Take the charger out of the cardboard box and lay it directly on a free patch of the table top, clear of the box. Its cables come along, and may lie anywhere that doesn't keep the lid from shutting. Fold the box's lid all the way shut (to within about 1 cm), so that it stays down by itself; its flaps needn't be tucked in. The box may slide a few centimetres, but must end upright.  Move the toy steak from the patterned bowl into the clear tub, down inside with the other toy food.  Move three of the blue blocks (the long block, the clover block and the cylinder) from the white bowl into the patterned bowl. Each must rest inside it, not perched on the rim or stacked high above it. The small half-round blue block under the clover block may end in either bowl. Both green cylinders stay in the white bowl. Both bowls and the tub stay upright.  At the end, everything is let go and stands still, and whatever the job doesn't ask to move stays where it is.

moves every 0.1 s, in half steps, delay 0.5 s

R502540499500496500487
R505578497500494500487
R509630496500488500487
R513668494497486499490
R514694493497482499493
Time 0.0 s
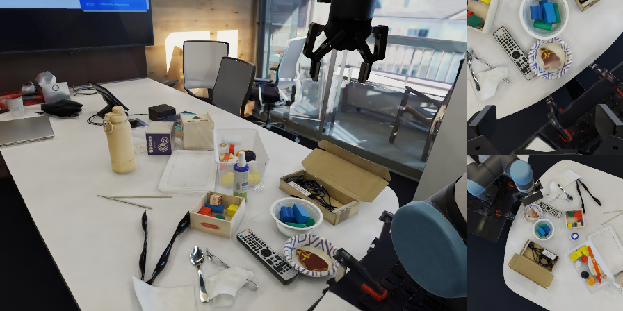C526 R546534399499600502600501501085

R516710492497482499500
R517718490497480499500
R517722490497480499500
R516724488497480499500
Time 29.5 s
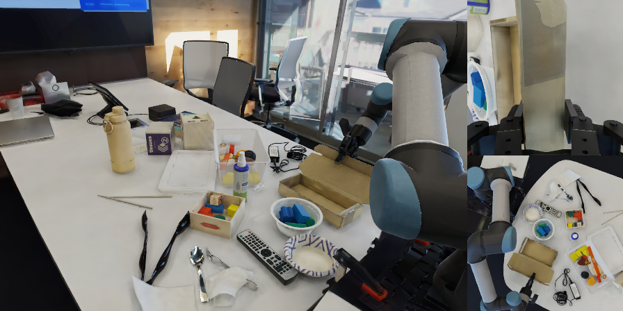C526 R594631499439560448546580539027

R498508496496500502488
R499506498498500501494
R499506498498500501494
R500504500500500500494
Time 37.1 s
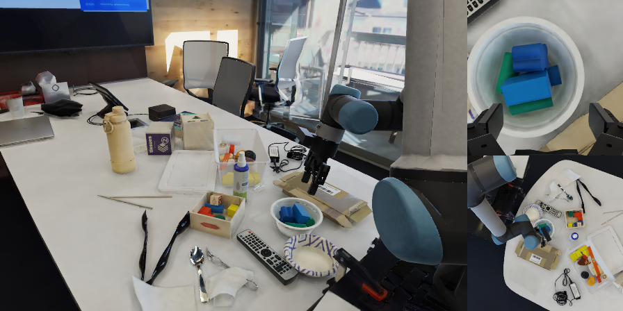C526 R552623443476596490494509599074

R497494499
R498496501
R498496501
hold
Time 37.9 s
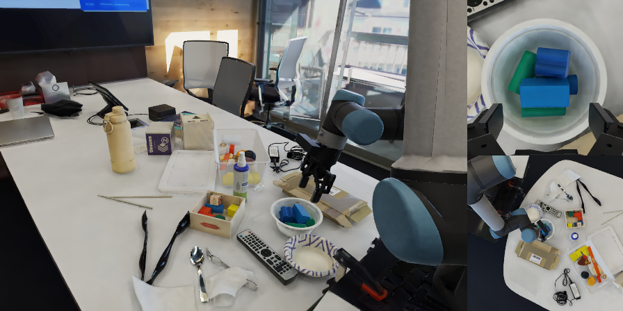C526 R551624437475597493477501597074

R494526496500498500500
R486550493
R478576491
R474594488
R477590489
R480580490
R485560492
R489542496
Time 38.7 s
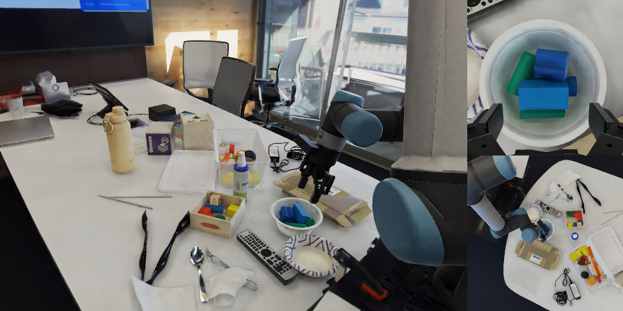C526 R550626437475597494477500597074

R494528496500500500491
R495518498500500500491
R497512499500500500483
R497508499500500500483
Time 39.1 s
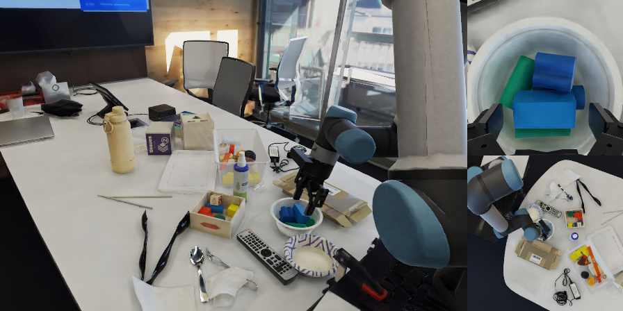C526 R548636436475597494477500597074

R499506498500500500482
R500504500500500500487
R500504500500500500460
R499502498499500498460
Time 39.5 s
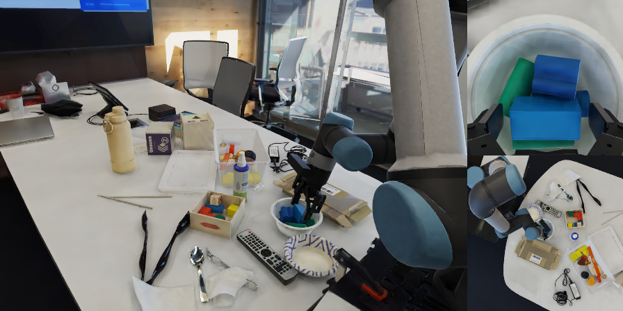C526 R546640436475597494477500597072

R499502498499500498460
R499502498499500498460
R501502497500500500460
hold
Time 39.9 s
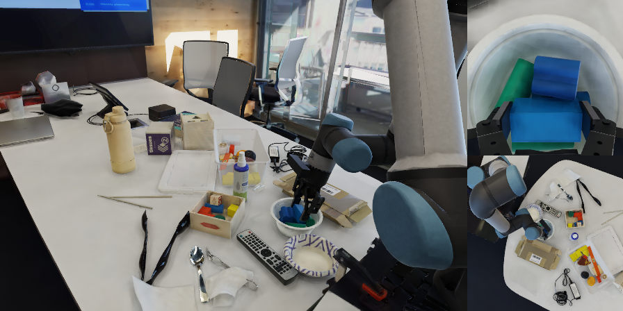C526 R546640436475597494477500597057

hold
R509470496
R517440494
R520422477496518497490
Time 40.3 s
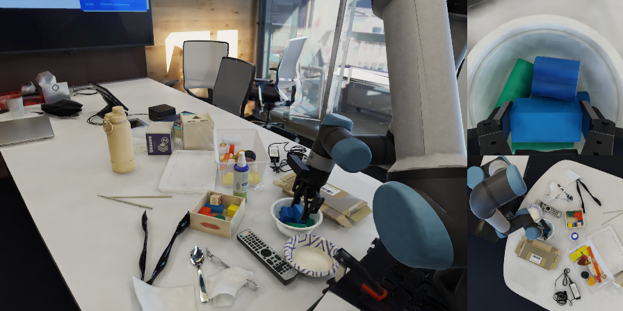C526 R546640436475597494477500597056

R522414463495540494490
R516430446492562488490
R512446432493578486490
R507466421492588484490
R503480417491592482490
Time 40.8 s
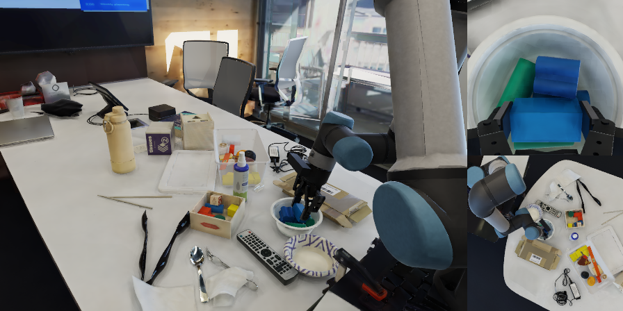C526 R547638436475597494477500597056

R499488414491596482490
R499492414491596482490
R499496414491598482490
R499500414494598483490
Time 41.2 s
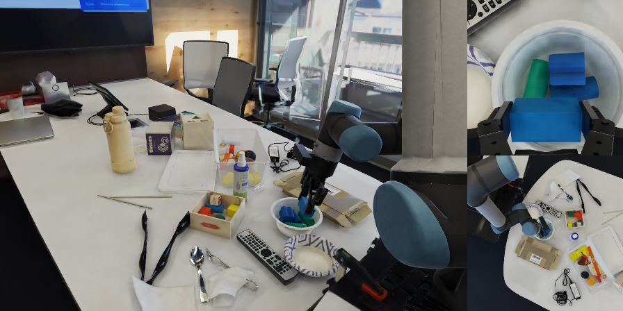C526 R549629430478597497498503600056

R499506414494598483490
R501512413494598483490
R503520417493598481490
R504526419491596482490
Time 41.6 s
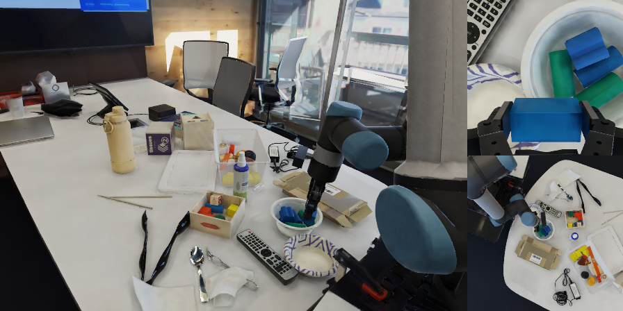C526 R549628420485599500537506593056

R504522438493574486490
R504516456496550491490
R503510474497528495490
R502504486499514498490
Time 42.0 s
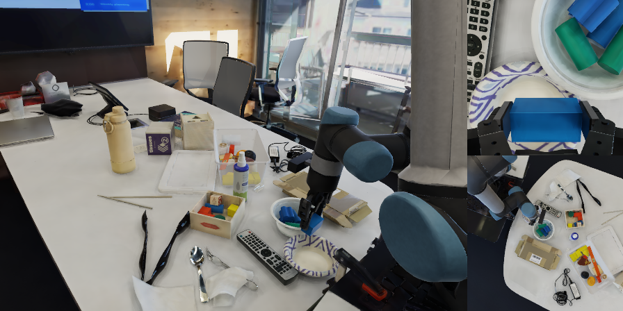C526 R548629410492600502571504570056

R501502493499506498490
R502500495
R501500497
hold
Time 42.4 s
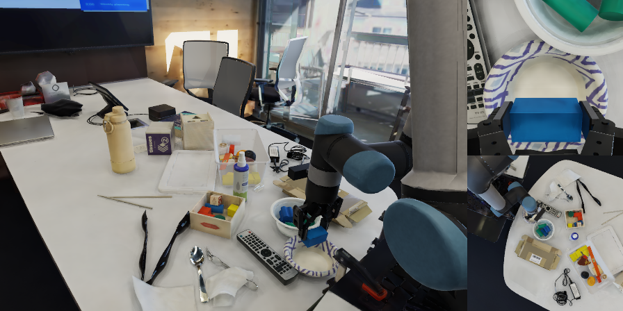C526 R549631402499600500590501543056

hold
hold
hold
hold
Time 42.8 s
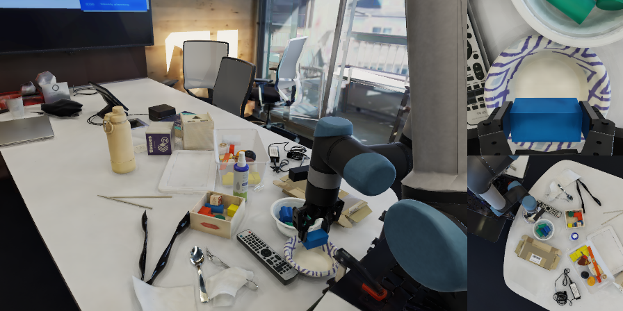C526 R549632401499600500592501539056

hold
R501524502
R501548502
R501574502
R503592501
R503586501
R503574501
R501554502
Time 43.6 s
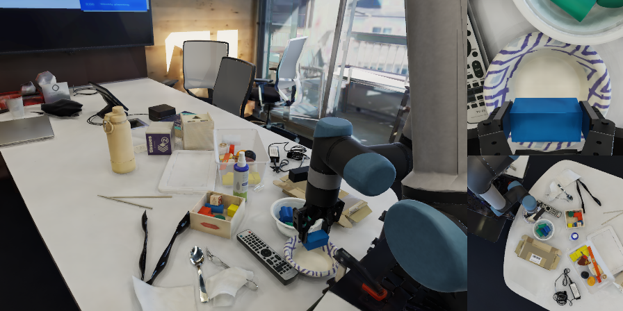C526 R549633400500600500592500540056

R500538500
R500526500500502500515
R500516500500502500515
R501510502500502500515
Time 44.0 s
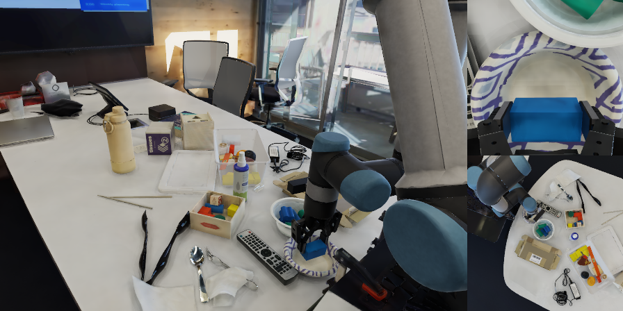C526 R549642400500600500592500540056

R501506502500502500515
R501504502500500500515
hold
hold
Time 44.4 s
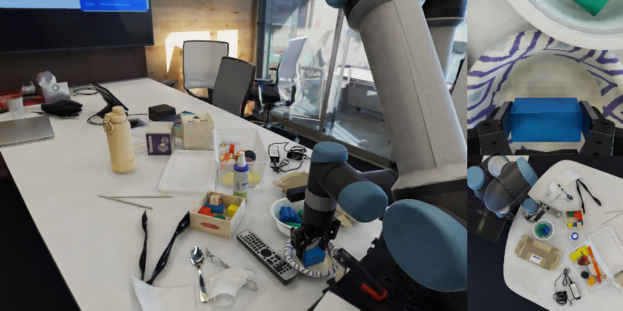C526 R549647400500600500592500540056

hold
hold
hold
hold
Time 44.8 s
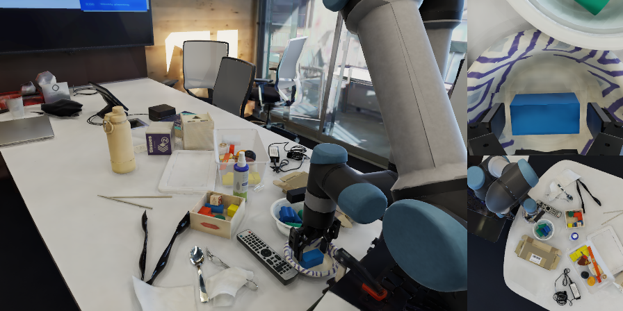C526 R549648400500600500592500540071

R499458503
R496418506
R492390521500486500500
R489376534500470500500
R485388547500448500484
R481404558500430500484
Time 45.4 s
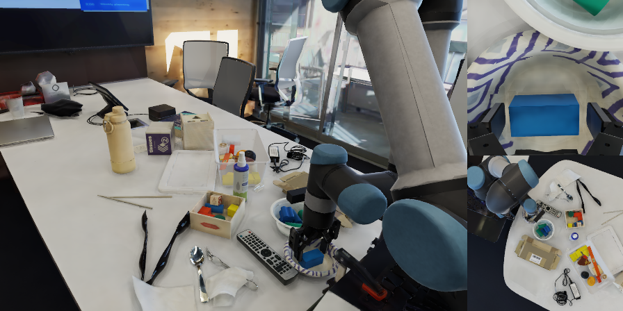C526 R549648401500600500592500540071

R476424567500418500484
R473442575502410499490
R471456580502406499491
R471466584502404499500
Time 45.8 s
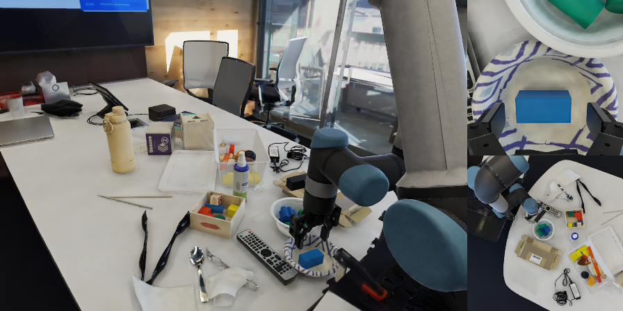C526 R548637403500600500590500544071

R470474587500404500500
R469480590500404500500
R469488590500404500500
R469492590500402500500
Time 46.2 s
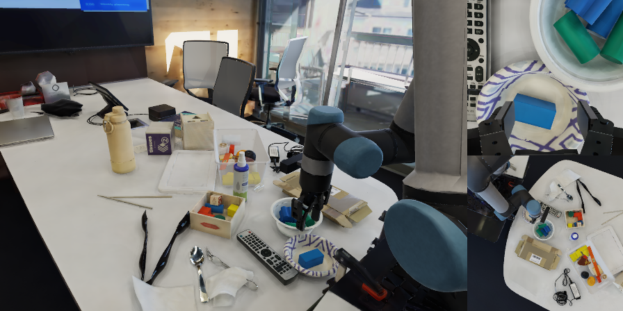C526 R546628411500600499572500570055

R469500590500412500500
R468506591500420500500
R474508567500442500500
R482506546498462501500
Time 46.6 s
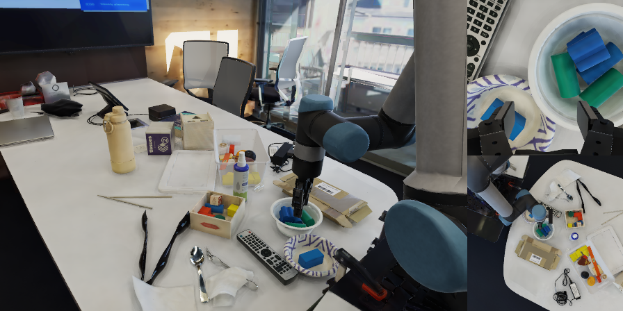C526 R543625421500600500539500592055

R490504525498478501500
R494502510498490501500
R495502504
hold
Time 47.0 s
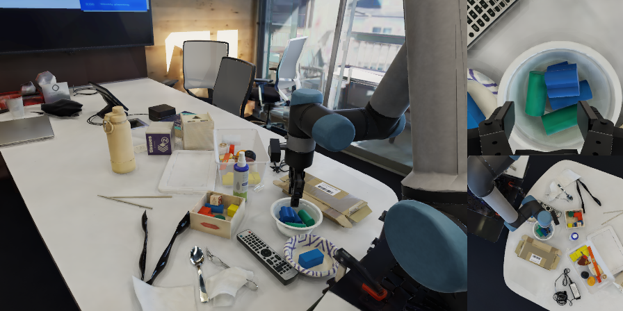C526 R539624432500600500503500600055

hold
hold
hold
hold
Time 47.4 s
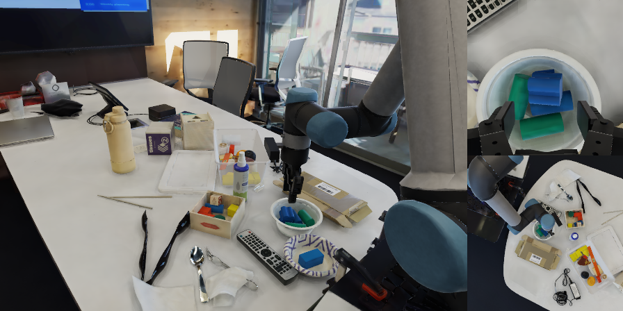C526 R538625437500600500491500600055

hold
R503526496500508500500
R505552496500516500500
R505578496500516500500
R505598497500512500500
R505592497500508500500
R504580498
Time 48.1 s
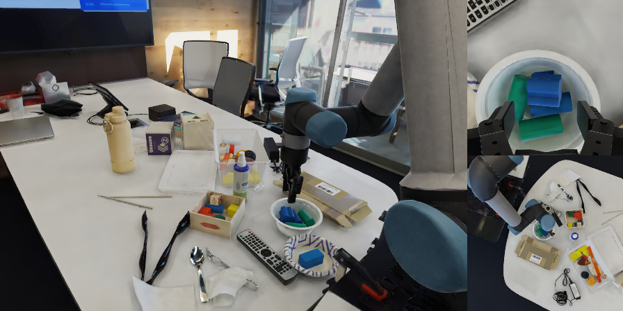C526 R538625437500600500490500600055

R504558498
R502542499
R503526501502502499492
R501516502502502499492
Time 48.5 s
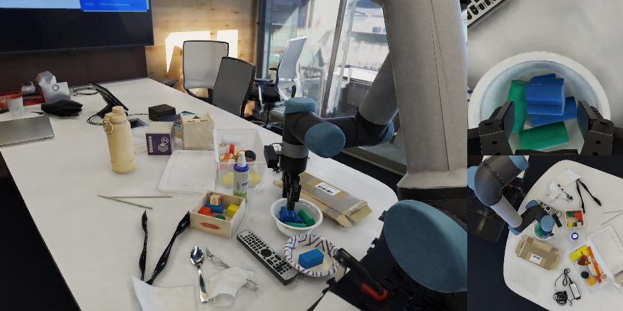C526 R538633437500600500496500600055

R501508502502500499485
R501504502500500500485
R501502502500500500483
R501500502500500500487
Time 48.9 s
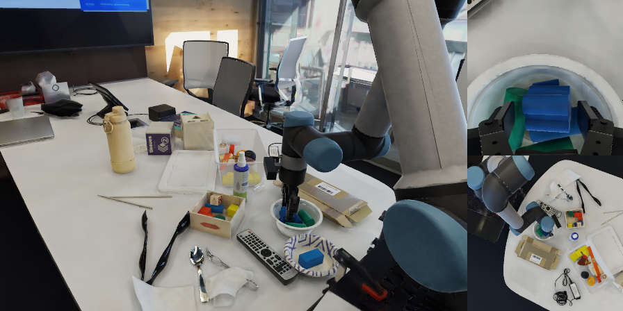C526 R538641436500600499497501600055

R501500502500500500460
R500500500500500500460
R500500500500500500461
R500500500500500500462
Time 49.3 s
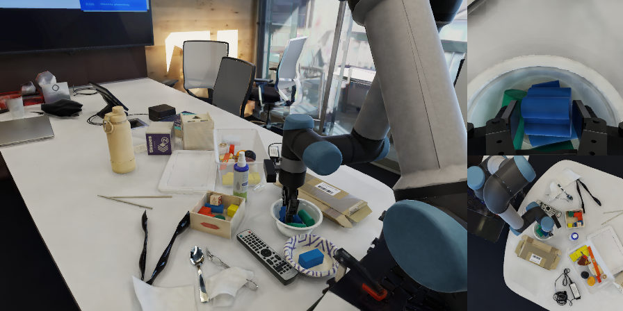C526 R538642436500600500497500600045

R500500500500500500462
hold
R500468500
R501436497
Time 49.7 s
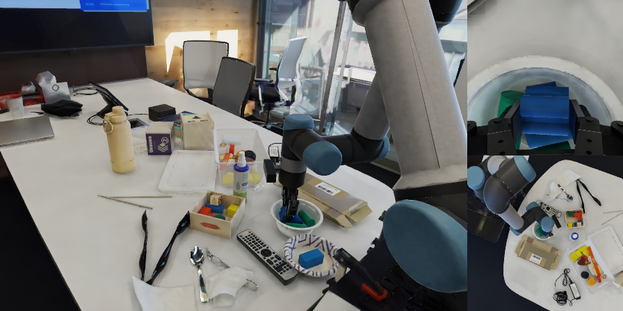C526 R538642436500600500497500600039

R504416485500520500490
R507404472500540500490
R514416454500562500490
R516432440500578500490
R519454429500588500490
R522470421502594499490
R522484416502596499490
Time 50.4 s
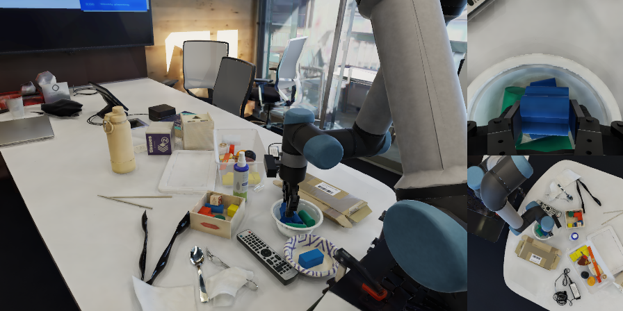C526 R538637436500600500499500600039

R522490415502598499490
R523498414502598499490
R523502414500598500490
R522508415500598500490
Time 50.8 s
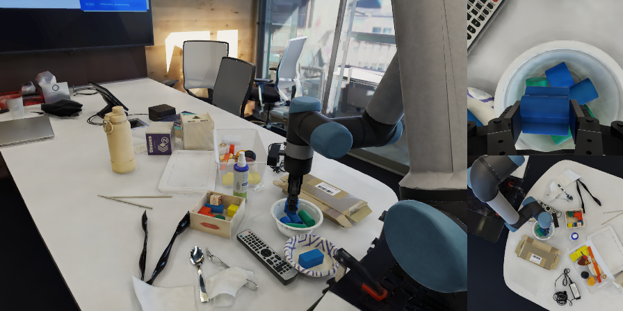C526 R540629430500600499528501596038

R522514416501598502490
R517512437503574501490
R510508455503552501490
R506504475502530499490
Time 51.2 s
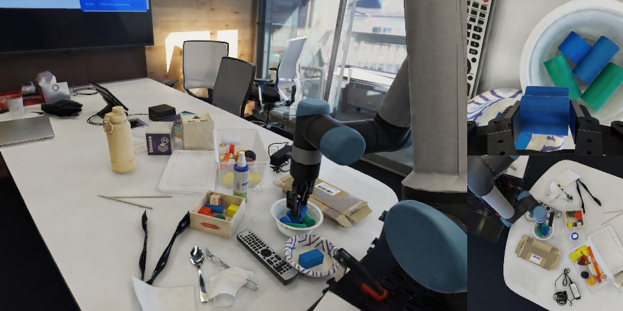C526 R543628420500600500564500577038

R502502486500516500490
R501500493500506500490
R500500496
hold
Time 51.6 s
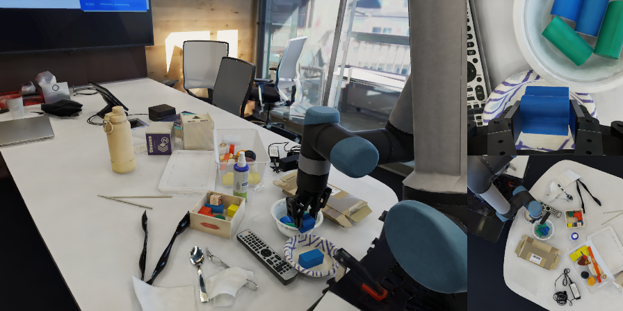C526 R545629410500600499588500548038

hold
hold
hold
hold
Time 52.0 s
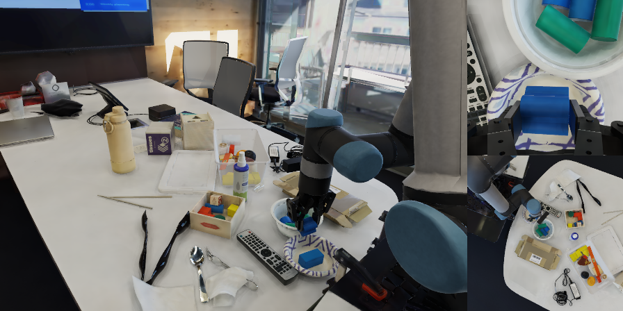C526 R546630408500600500592500539038

R498522501
R498546501
R500572500
R500592500
R500586500
R500576500
R500556500
R500540500
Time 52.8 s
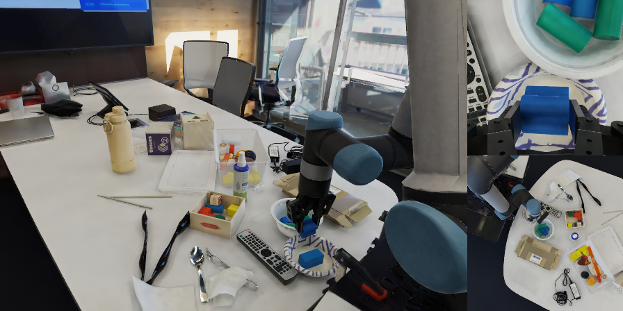C526 R546632408500600500592500539038

R500526500500500500514
R500518500500500500512
R500510500500500500512
R500508500500500500512
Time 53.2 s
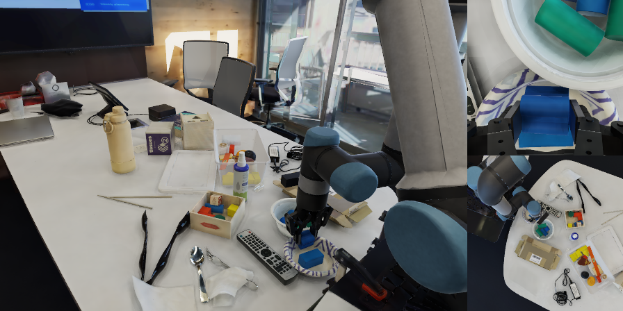C526 R546641408500600500592500539038

R501504502500500500512
R500504500
hold
hold
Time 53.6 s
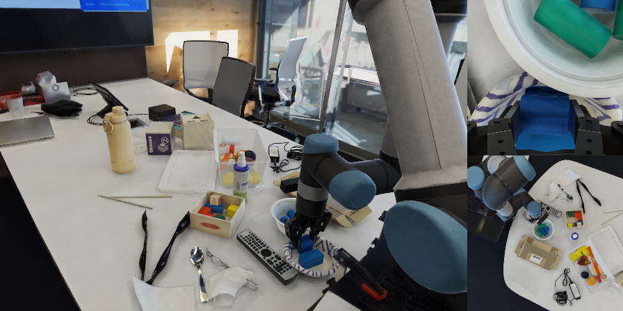C526 R546645408500600500592500539038

hold
hold
hold
hold
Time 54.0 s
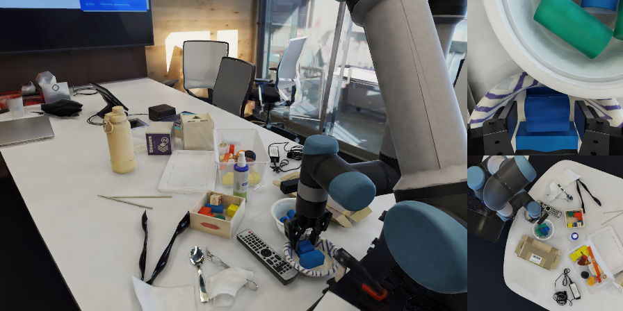C526 R546645408500600500592500540050

R501460506
R501420511
R502398528501486502500
R502388541503472505500
R503406549504452509515
R502424556506436513515
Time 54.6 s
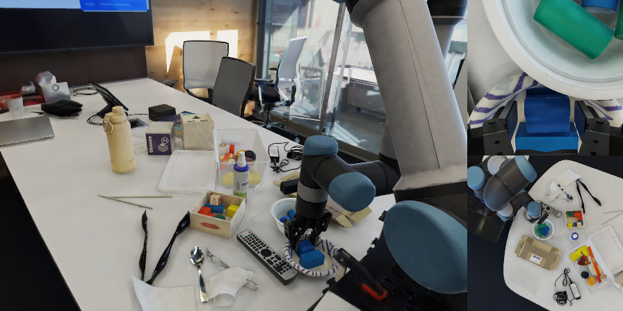C526 R546646408500600500592500540050

R501446559507422514515
R502464561508416516515
R501476564510412515508
R502484565510410515500
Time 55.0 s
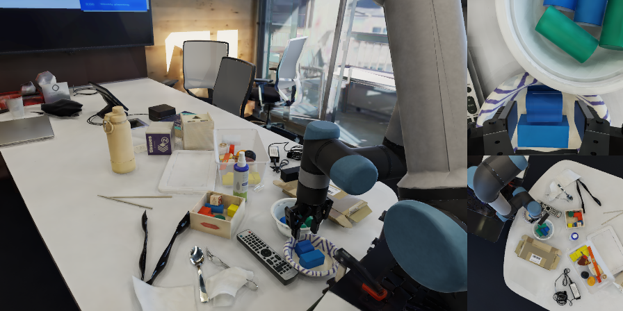C526 R546636410499600500590501544050

R503490567510408517500
R503496567510408517500
R502502565509408518500
R502506565508408516500
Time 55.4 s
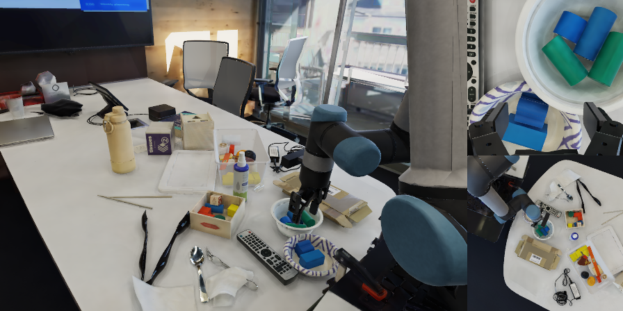C526 R546629417493600501573504568065

R503510563508408516500
R503514563508408516500
R504522564507416514500
R504530564507426514500
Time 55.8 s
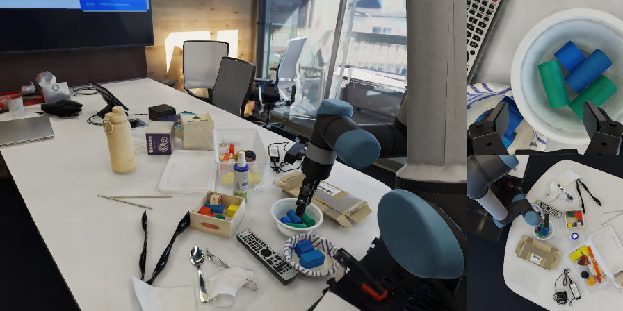C526 R546627425486599501542505591065

R503524549505446511500
R503518534503466507500
R502512519502482504500
R502506510501492502500
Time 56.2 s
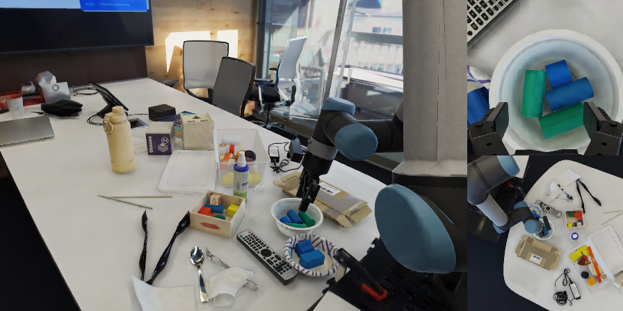C526 R546628433479598498504503600065

R503504505
hold
hold
hold
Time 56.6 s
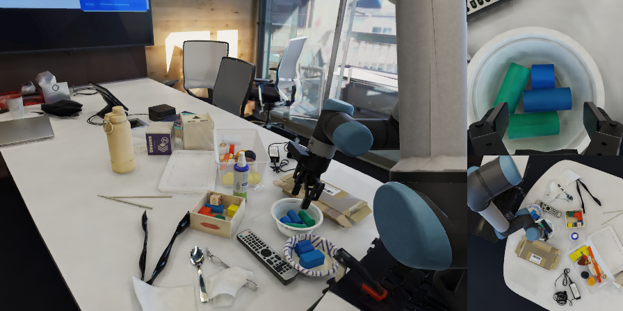C526 R546631439475597494479500598065

hold
hold
hold
R496514495500496500500
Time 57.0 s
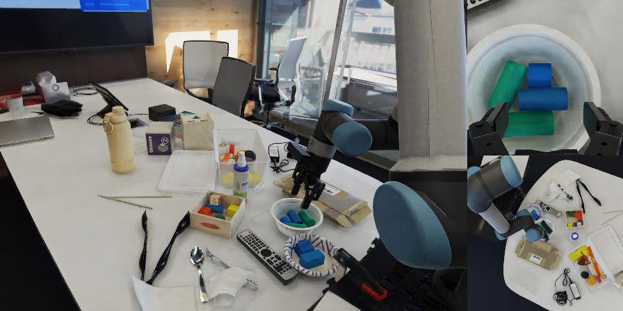C526 R546632440475597494476500597065

R492530493500494500500
R489546492500494500500
R487558491500494500500
R485560492
R484558494
R484552494
R485544496
R490530498
